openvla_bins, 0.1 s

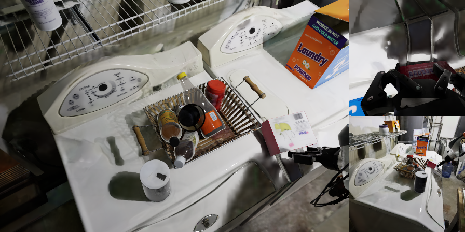R 438 127 855, -38 -1 93, -92 13 -37, 83. Camera 773, 0 -56 -83

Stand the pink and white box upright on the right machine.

129 127 128 128 129 127 255
